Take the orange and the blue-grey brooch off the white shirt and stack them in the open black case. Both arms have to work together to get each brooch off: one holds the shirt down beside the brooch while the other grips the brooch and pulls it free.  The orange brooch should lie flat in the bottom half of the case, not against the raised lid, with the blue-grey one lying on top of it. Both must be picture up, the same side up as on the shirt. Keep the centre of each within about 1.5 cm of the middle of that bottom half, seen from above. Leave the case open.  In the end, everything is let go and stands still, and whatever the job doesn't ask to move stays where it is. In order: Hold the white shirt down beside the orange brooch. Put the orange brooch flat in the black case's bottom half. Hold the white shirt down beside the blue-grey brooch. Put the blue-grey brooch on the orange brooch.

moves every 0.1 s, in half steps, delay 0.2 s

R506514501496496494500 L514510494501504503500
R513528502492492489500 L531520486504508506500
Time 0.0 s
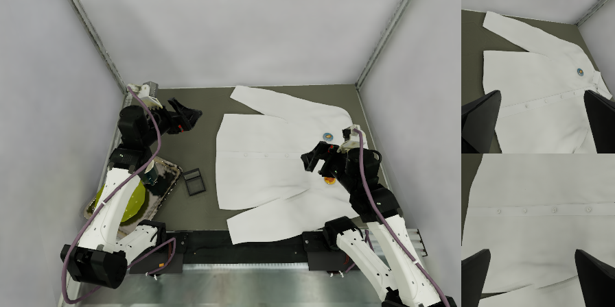C560 R563682349478544587593536506086 L463657378552517584574442466087

R529562505483480476492 L560544471508516511488
R538590505474470465492 L588552460515524516488
R543616503468456456487 L606556451522528519481
R540628499466446450492 L612550452528530520489
R547632500468440451488 L615550456532528520482
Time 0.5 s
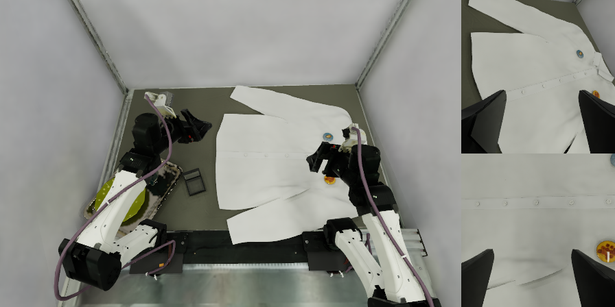C560 R570690351482554582596527503078 L473668372560523577573445460074

R555634502472440453493 L616550458532528520489
R565618509482450463493 L618554464532528520482
R567600517494458471500 L619556464532528520489
R561570525507468481500 L619556464532528517482
R553546532517474488500 L622554463532528516489
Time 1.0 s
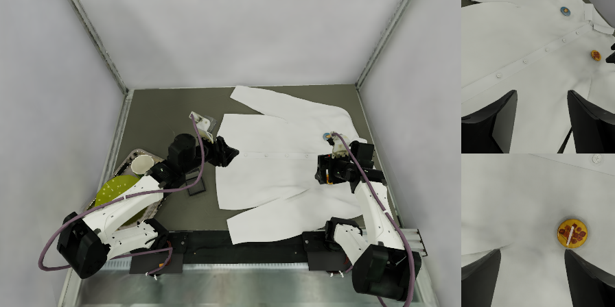C560 R582719350480580556597509522064 L497685359574527562567460437049

R537528533519478493500 L625552463533528514482
R524518529518482495500 L627552462531530513489
R508504524515484496500 L628550460531530510482
R500496518512488497500 L633542464531530509489
R498492514509490500500 L646526473531530504486
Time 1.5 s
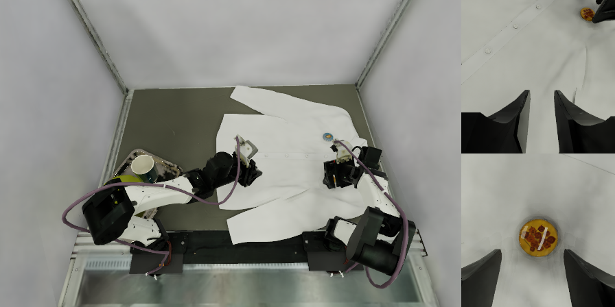C560 R591729352480581555595503530064 L520706348581536546556478420024

R496494509508492502500 L658514481531530500493
R495494506505494503500 L661514498527524495494
R495494506506494501500 L660522509522520495500
R496496505504496502500 L650520526518512491500
R496496503 L643514536514508489500
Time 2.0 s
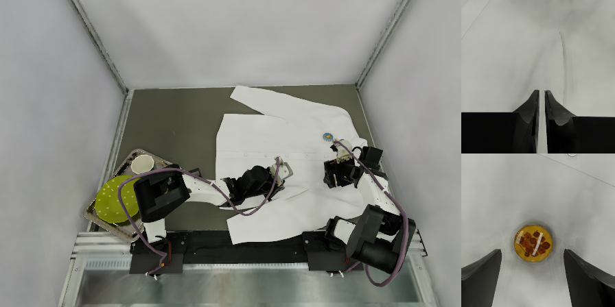C560 R592729354479580557594501533064 L544723341584543533540492409005

L620502536511504487500
L606492533511502487500
L578484522508502488500
L561484516507502490500
L539482508505502494500
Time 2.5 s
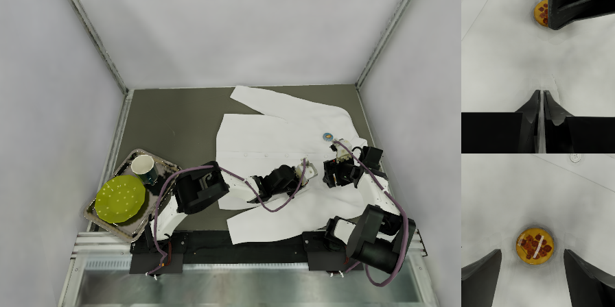C560 R591729354478579558594501534064 L566732347585541532537495407003

L528480502504502495500
L522478500504502495500
L520476501504502495500
L521476499505502494500
L521476499505502494500
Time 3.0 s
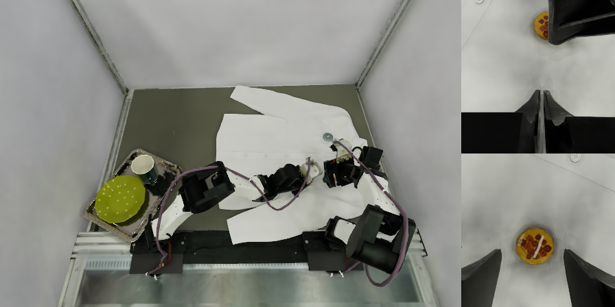C560 R591729354478579558594501534064 L570733349586540532537495407003

L518478500505502494500
L513486500
L507494499
hold
hold
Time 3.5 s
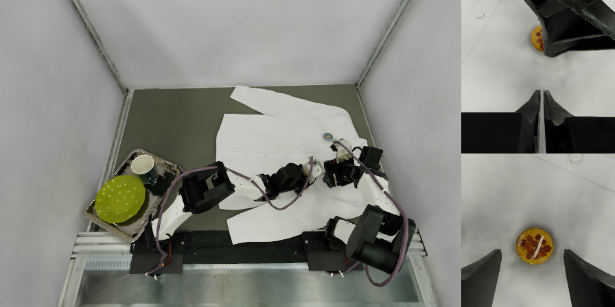C560 R591729354478579558594501534064 L572730348587538532536496407003

L501496503
L501496503
L502496501
hold
hold
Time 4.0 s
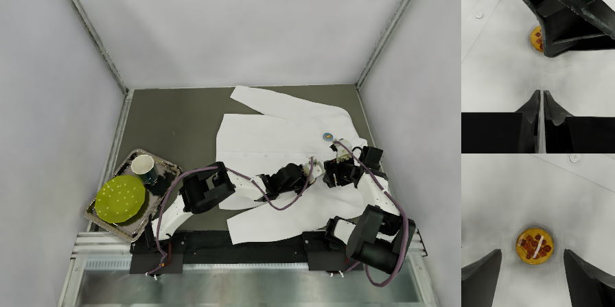C560 R591729354478579558594501534064 L572731348587538532536497407003

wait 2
R500510500 L506512501
R500520500 L515524501
R500530500 L519542502
R500540500 L518552500
R501540503 L509548500
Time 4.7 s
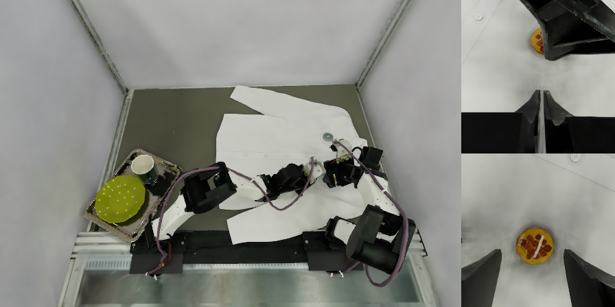C560 R591729354478579558594501534064 L574732349587537532536497407003

R503534508 L504538500
R504522511 L497536496
R504512511 L494536495497502507500
R503508508 L490536493495502511500
R502508505 L490536493495502511500
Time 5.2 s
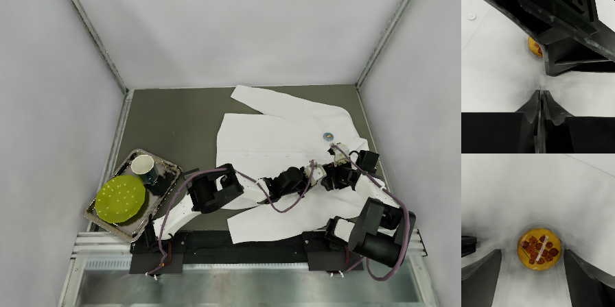C560 R591735354477579557594502534064 L577736350589533533536497407003

R501508503 L488536492495502511500
R500510500 L488536492495500511500
R498508499 L487536494495500511500
R500506500 L487534494495500511500
R499506497 L488534492495502511500
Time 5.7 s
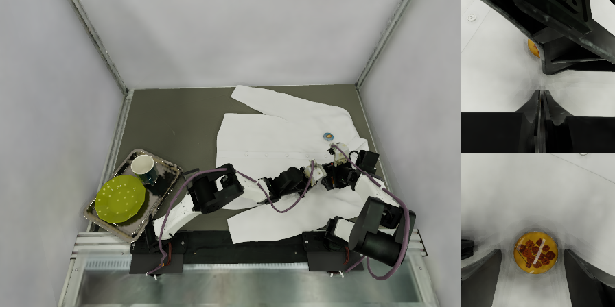C560 R591735355478578558594501535064 L577736350589532533536497407003

R500506496 L489534495495500511500
R498506495 L489532495495500511500
R497506492 L488532497497500512500
R499504493 L487532494497500512500
R499504493 L487532496497500512500
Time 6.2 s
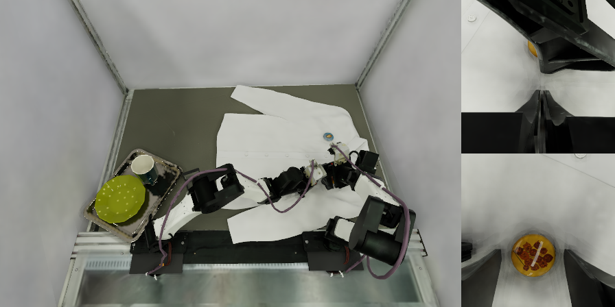C560 R592735355478578559594500534063 L577736350589532533536497407003

R499504493 L487532496495500511500
R496504494 L487532494495500511500
R496504494 L487532494495500511500
R496504494 L487532496497500512500
R499504493 L487532496497500512500
R499504493 L487532496497500512500
R499504493 L487532496495500511500
R498504495 L487532494495500511500
R498504495 L487532494495500511500
R498504495 L487532496497500510500
R498504495 L487532496497500510500
R498504495497500501463 L487532496497500512500
R498504495498500499463 L487532494495500511500
R496504494497500501473 L487532494496500509500
R496504494497498501485 L487532494496500509500
R497504492497498501485 L487532494497500510500
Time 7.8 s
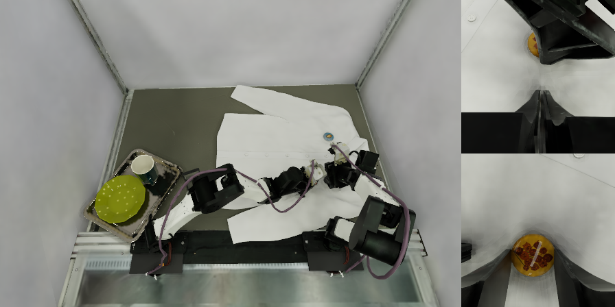C560 R592735355479578559594500534042 L577736350589532533536497407003

R496504494497498501485 L487532496497500510500
R496490494 L487532494497500510500
R496476494 L487532494495500511500
R498468495 L487532494496500509500
R499460497 L487532494496500509500
R499458502 L487532496497500510500
R503454517508498497490 L487532496497500512500
R508448529514498494490 L487532496497500510500
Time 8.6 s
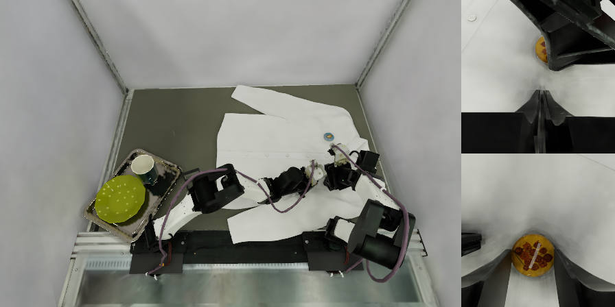C560 R590734352477581554594504533042 L577736350589532533536497407003

R513442537519498493490 L487532496496500509500
R518436546522496491490 L483512494496500509500
R518434551524496492490 L481492493496500509500
R517432553527496491490 L473450491497500510500
R518432551527496491490 L466408488497500510500
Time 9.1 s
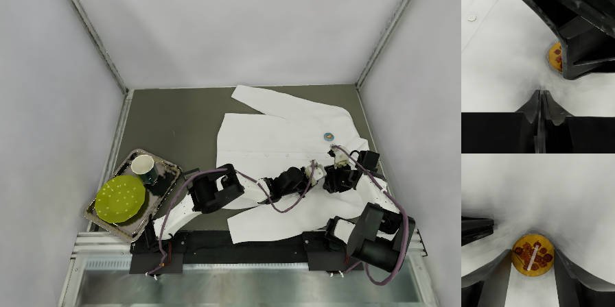C560 R589733348476584549594508532042 L577736350589532533536497407003

R516430550527496491490 L443386470497504510500
R518426551527496491490 L431364458500508500500
R509422551527496491490 L415352437503514488500
R501420549527496491490 L409340421508522479500
R461426543524496492490 L400342407508526475500
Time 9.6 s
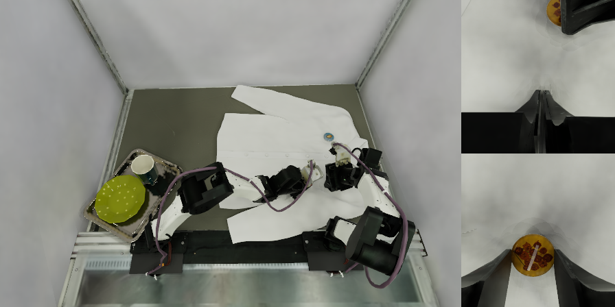C560 R589730348476584549594508532042 L565735345582549530536497407003

R423432540524494492490 L400346403509530471500
R380440533523496493490 L401354401509530471500
R360450528524502496490 L398362402509530473500
R352462522521510499490 L395372400508530475500
R349464527521518501490 L391380399507530477500
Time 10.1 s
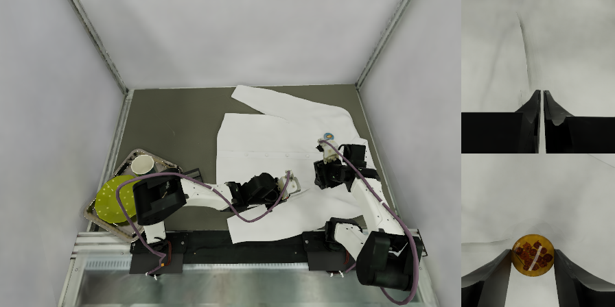C560 R575724349475583549592504539042 L541722327584552518523496403003

R347460537524524505490 L387390399506530478500
R338452546527528509490 L383400397505530480500
R326436556532528516490 L379412397503530484500
R309426563536526522490 L374422397502530487500
R300426556534522525490 L381434402501528489500
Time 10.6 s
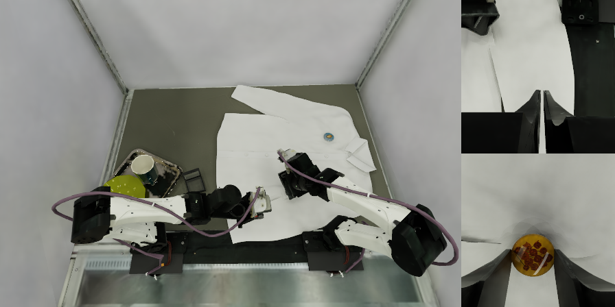C560 R548728341483589543590497544042 L517707307587548504507496400003

R295432548532520526490 L385446411501524494500
R292436540527516526490 L403462429500518496500
R291440532525514527490 L421470448499510497500
R293442524521512526490 L445468471498502495500
R299446516518510522490 L462462482498498490500
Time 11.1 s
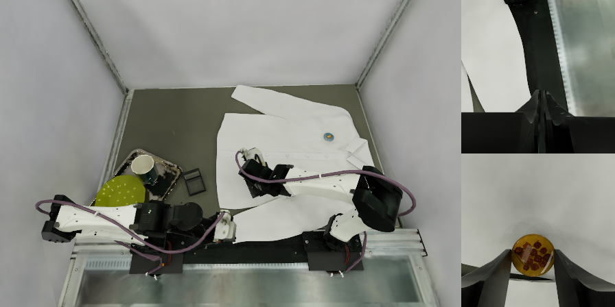C560 R516725343486585550592493539042 L495698288587548486486497401003

R311448511516508521490 L485452495497494483500
R325450509515508519490 L502440501496492476500
R356452508514506518490 L516434508495492473500
R380452509513506515490 L522430506494492471500
R408454507511504514490 L522428504493494468500
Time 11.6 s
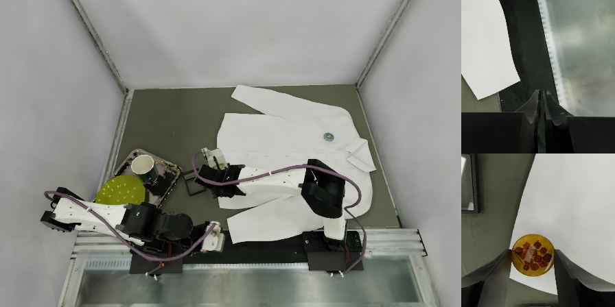C560 R483724343484583554593495536042 L485702284581556485483497401003

R419454507511502514490 L523428502493494468500
R438456508511500514490 L523434502494496471500
R452456508511500514490 L522446500494498475500
R461456508513500515490 L521462499495498482500
R460454509512500517490 L514480498498500490500
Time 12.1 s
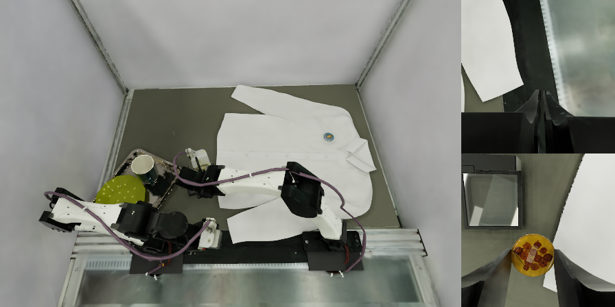C560 R472724343486583554594494533042 L486697284585550486485497401003

R456454512514498518490 L507490499499500493500
R456454512511498519490 L504496500
R459458511512498517490
R467468508509498513490 L499506502
R481480507506498510490 L497508501
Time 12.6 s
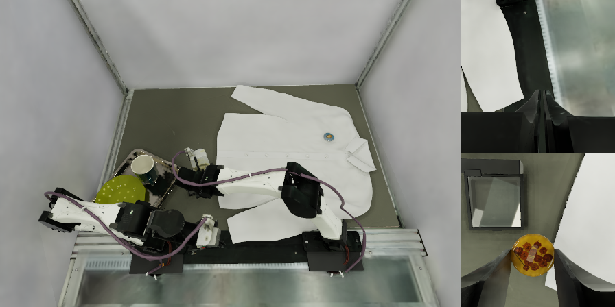C560 R470722343485581556594495533042 L489693284589543485485497401003

R492490503 L497510501
R499496502 L497510501
L497510501
R507500499 L497510501
R507500499 L497508501
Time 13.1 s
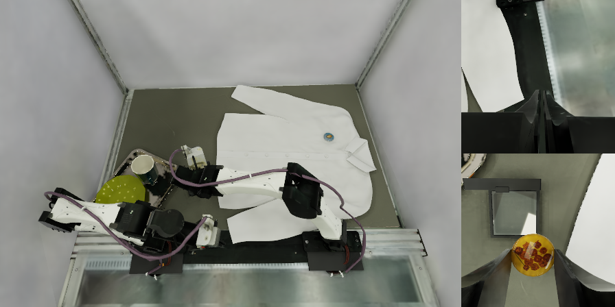C560 R466719344480578559595500533042 L489692284589543485485497401003

R507500499 L497510501
R507500499 L496510498
R507500499 L496510498
R505498498 L496510498
R503496499 L497508501
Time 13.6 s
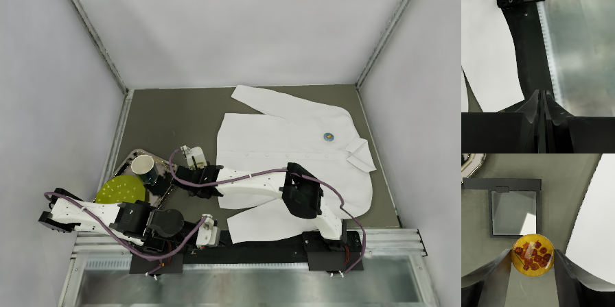C560 R466719344480578559594499533042 L489692284589543485485497401003

R500492500 L498506499
R502492501 L498504499
R502494501 L498504499
R502494501
hold
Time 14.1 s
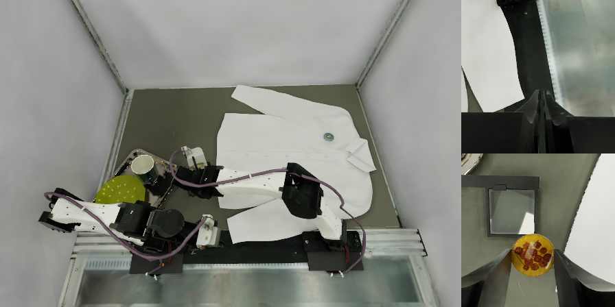C560 R467720344480578559594499534042 L488693284589543485485497401003

hold
R503504499
R503504499
R489516508
R479526516
R458544531
R438562541
R437574543
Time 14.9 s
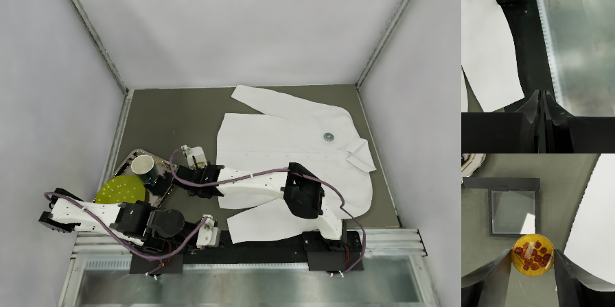C560 R466718344479578559594500534042 L488693284589544486485497401003

R446576538
R463560522
R468540511
R475532506
R476534504
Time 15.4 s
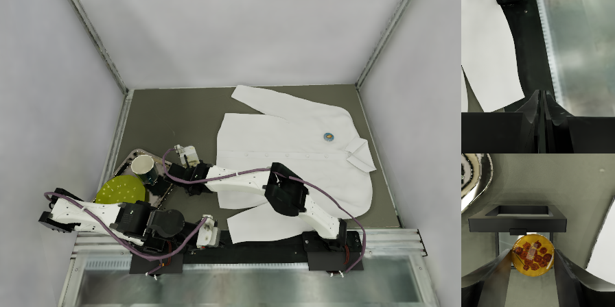C560 R459727350482578559594497533042 L488693284589544486485497401003

R479538501
R484544501
R487546500
R488546501
R492548498495500496490
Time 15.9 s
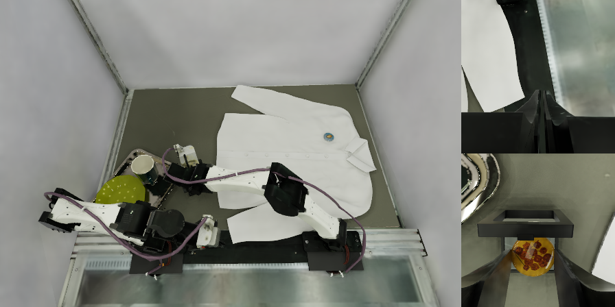C560 R458727351479577560594500533042 L488693284589544486485497401003

R494548499495500496490
R494546499495500496490
R494542499
R492536498
R491520500
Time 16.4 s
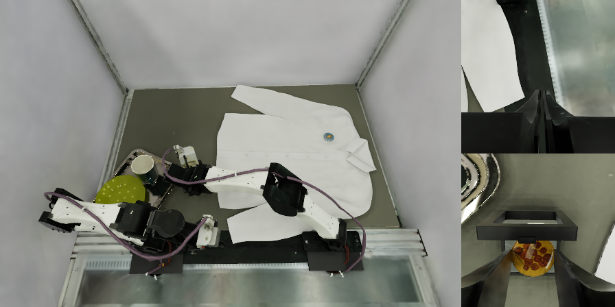C560 R457729351480578560594499533042 L488693284589544486485497401003

R490500502
R490494502
R493494501
R495494502
R499494502
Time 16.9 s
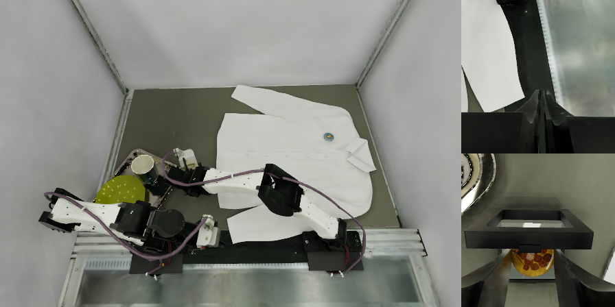C560 R457733350481579558594498534042 L488693284589544486485497401003

R499496502
hold
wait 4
R502498501500500500514
R502498501500500500505
hold
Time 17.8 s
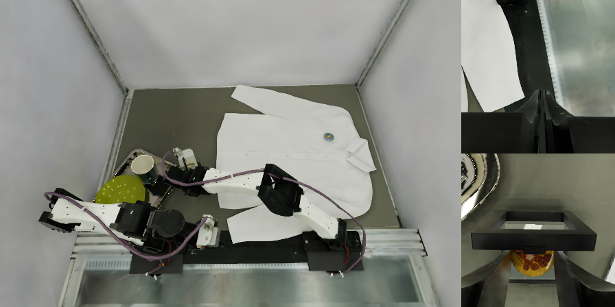C560 R456733350480579558594499534043 L488693284589544486485497401003

R502498501500500500495
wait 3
R500488500
R497476501
R498458499500500500508
R501442498501500498508
